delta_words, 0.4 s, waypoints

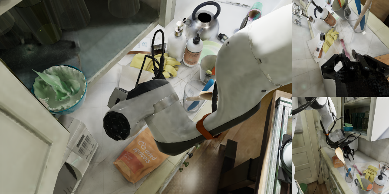R 21 756 374, 26 77 58, 31 50 -81, 36. Camera 870, 0 89 45, 100 0 0

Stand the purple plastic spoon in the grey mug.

R left 11 down 44 away 35 tipnear 9 ccw 13 tipright 12 open 1
